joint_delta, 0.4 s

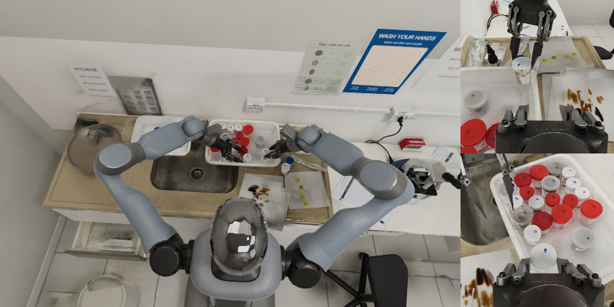R joints -100 -55 52 100 97 -18 -31, 518 -136 143, 22 45 -87, 90 -43 0, 40. L joints 125 52 -82 -90 -77 7 48, 484 -16 149, -6 -74 -67, -100 8 0, 50. Camera -110 22 1268, 48 2 -88, 6 -100 1

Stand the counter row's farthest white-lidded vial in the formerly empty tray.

R458447558479401577395483 L506505493507502501504501
